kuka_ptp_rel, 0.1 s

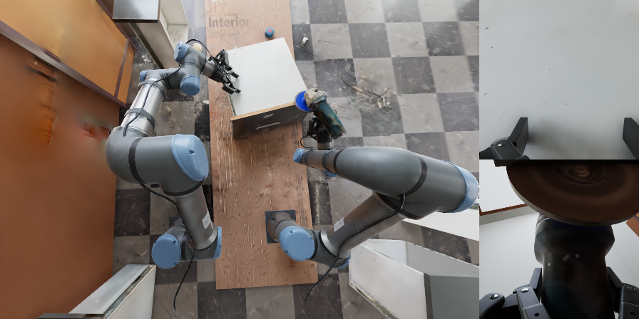R joints -109 -134 -125 -52 -125 25, 561 -424 323, 70 37 61, -40 91 -9, 58. L joints -88 -138 -71 -68 40 87, 751 -62 221, -5 -77 -64, -99 -5 13, 87. Camera 267 -24 975, 11 -3 -99, -5 -100 2

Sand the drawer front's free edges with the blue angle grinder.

R: PTP_REL {A1 -0.31, A2 -0.06, A3 0.33, A4 -0.14, A5 -0.29, A6 0.31}
R: GRIP(16.0)
L: PTP_REL {A1 0.04, A2 0.01, A3 -0.01, A4 -0.05, A5 0.00, A6 0.06}
L: GRIP(87.1)
